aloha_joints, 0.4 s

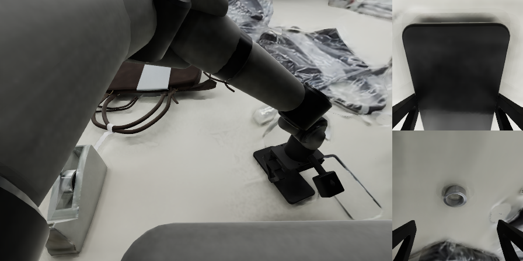R joints -73 76 -74 -60 -40 -46 -39, 415 -588 96, 17 -25 -95, 82 58 -1, 88. L joints -94 -6 -97 -91 12 15 -56, 333 -180 14, -1 0 -100, -35 94 0, 78. Torso joints 480. Base. Camera 62 59 452, 70 -2 -71, -2 -100 1
[-1.646, -0.110, -1.699, -1.594, 0.211, 0.261, -0.970, 0.86, -1.271, 1.324, -1.297, -1.044, -0.705, -0.811, -0.678, 0.98, 0.480, 0.000, 0.000, 0.000]

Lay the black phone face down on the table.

[-1.645, -0.111, -1.699, -1.594, 0.211, 0.264, -0.968, 1.00, -1.212, 1.287, -1.236, -0.961, -0.761, -0.811, -0.598, 0.77, 0.480, 0.000, 0.000, 0.000]
